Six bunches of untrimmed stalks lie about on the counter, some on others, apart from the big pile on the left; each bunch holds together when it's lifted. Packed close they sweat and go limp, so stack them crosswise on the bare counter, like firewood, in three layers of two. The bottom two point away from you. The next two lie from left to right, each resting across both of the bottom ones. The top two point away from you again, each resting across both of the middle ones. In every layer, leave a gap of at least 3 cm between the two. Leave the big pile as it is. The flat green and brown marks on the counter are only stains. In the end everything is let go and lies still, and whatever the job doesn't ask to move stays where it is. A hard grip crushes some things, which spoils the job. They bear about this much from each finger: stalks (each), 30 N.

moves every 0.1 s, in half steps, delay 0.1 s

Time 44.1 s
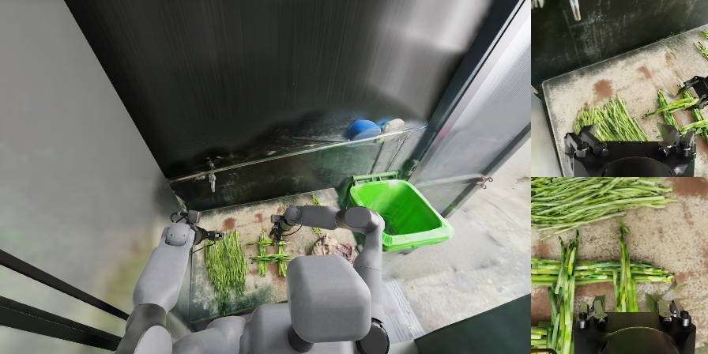C547 R495794398458591499497500600058e588675354 L434723375515584552597497475088e432627252

R514400500
R508434502
R501480502
R500504493
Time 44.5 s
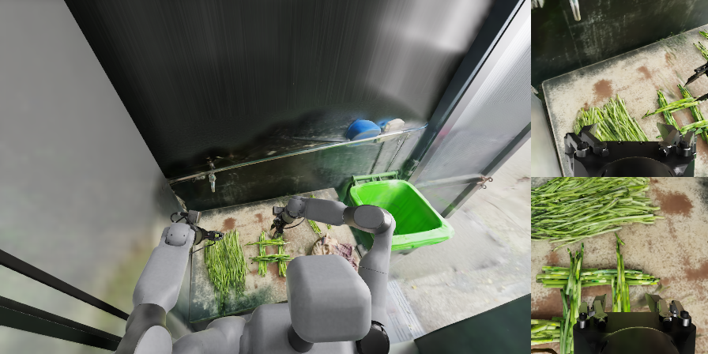C547 R497779399458591500497499600058e591666350 L434723375515584552597497475088e432627252

R501504497
R501504497
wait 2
R500500504500504500500e502500499
R505500518500512504500e508500497
R513498542502526511500e520502494
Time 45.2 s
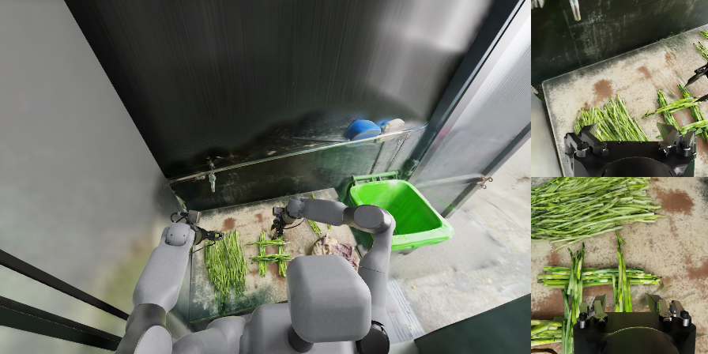C547 R497780399457590500499499600058e592667350 L434723375515584552597497475088e432627252

R531500566504540514500e532504491
R547500584505550516500e539504487
R570504593505558516500e544504484
R596508598506566513500e547506481
